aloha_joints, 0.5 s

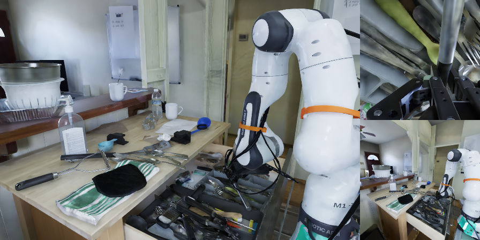R joints -21 20 -11 -162 -13 199 26, 367 -203 -119, 26 -14 -96, 68 72 8, 18. Camera -41 641 452, 62 -73 -30, -76 -65 -1
[-0.365, 0.344, -0.189, -2.826, -0.221, 3.481, 0.446, 0.20]

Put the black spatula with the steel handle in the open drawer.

[-0.353, 0.343, -0.193, -2.824, -0.213, 3.470, 0.447, 0.00]
